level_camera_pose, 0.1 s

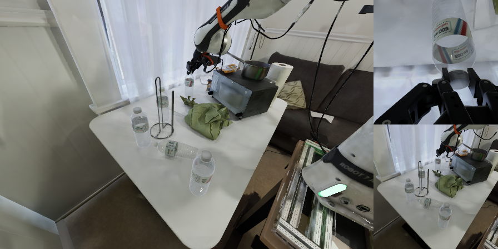R 40 270 880, -35 87 35, -72 -1 -70, 29. Camera 457, 4 63 77, 100 -6 0
R510567470465587535428499430029

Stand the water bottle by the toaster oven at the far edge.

R511561470467588535428500431000
